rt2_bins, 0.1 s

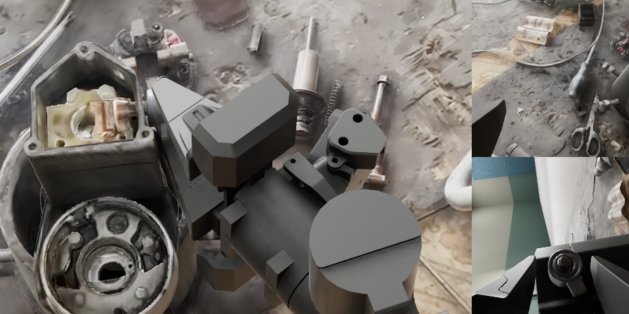R 488 15 244, 67 73 -13, -17 -2 -98, 38. L 350 281 270, 75 -3 -66, -3 -100 1, 85. Camera 194 -62 1005, 34 4 -94, 12 -99 0

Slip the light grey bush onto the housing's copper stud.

0 125 126 128 128 128 128 139 128 128 128 128 128 128 1
